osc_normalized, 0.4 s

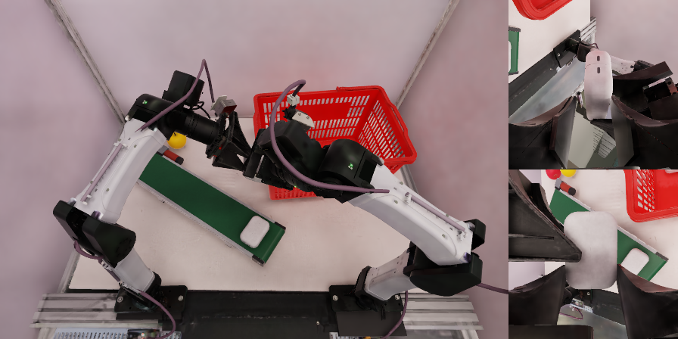R 212 -7 356, 69 37 -62, 1 -86 -51, 60. L 247 19 355, -2 -85 -52, 1 -52 85, 42. Camera -140 -8 872, 56 2 -83, 0 -100 -2

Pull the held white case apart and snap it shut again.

[0.003, -0.002, -0.008, -0.011, 0.004, -0.008, 0.58, -0.002, 0.003, -0.001, -0.001, 0.004, 0.000, 0.03]
